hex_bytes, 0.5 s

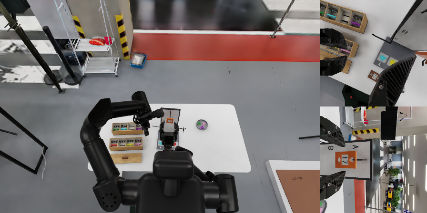R 63 1030 584, 8 17 98, 100 0 -8, 61. L -97 1104 543, 0 100 0, 37 0 -93, 17. Camera 1324, 0 82 57, 100 0 0

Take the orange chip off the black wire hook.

7F98018727FD8077F9597800800800800800800CF9
